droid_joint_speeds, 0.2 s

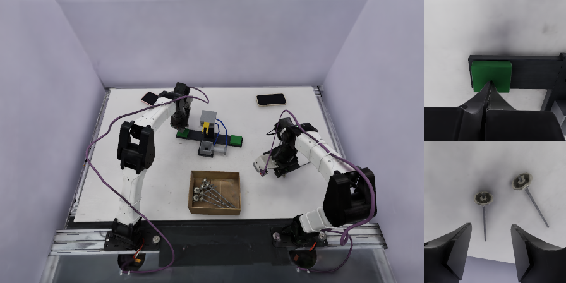R joints 12 85 61 -66 -4 -102, 257 -274 87, 1 7 -100, 91 42 3, 54. L joints -20 133 114 -54 -2 -9, 467 145 42, 30 -6 -95, -18 -98 0, 0. Camera -158 15 926, 53 -1 -85, -2 -100 0

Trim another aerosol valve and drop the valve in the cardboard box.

[-0.07, 0.00, -0.05, 0.03, 0.01, -0.13, 0.43, 0.00, 0.00, 0.00, 0.00, 0.00, 0.00, 1.00]
